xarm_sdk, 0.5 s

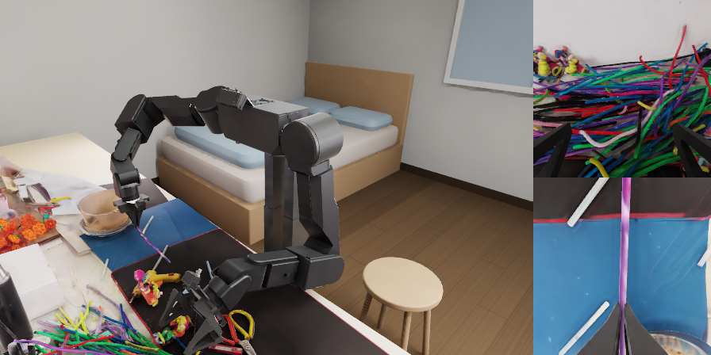R 283 -311 73, 3 18 -98, 100 -7 1, 3. L 439 232 116, 92 1 -38, 1 -100 -1, 99. Camera 684 778 730, -61 -67 -41, -74 67 0
right.set_servo_cartesian([282.7, -311.4, 73.4, 179.3, -10.3, 86.0])
right.set_gripper_position(26)
left.set_servo_cartesian([439.1, 231.9, 116.3, -178.4, -67.6, -0.9])
left.set_gripper_position(842)

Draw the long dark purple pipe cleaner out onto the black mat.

right.set_servo_cartesian([165.0, -200.0, 65.7, 179.8, -12.0, 85.7])
right.set_gripper_position(0)
left.set_servo_cartesian([440.1, 229.9, 117.6, -178.4, -67.7, -0.8])
